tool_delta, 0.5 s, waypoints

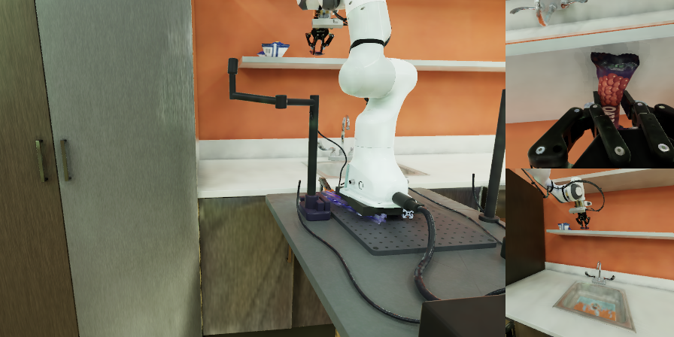R 315 -195 1759, -1 88 48, -100 1 -4, 33. Camera 350, 0 22 98, 100 0 0

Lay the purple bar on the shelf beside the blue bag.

R496498516499497500473
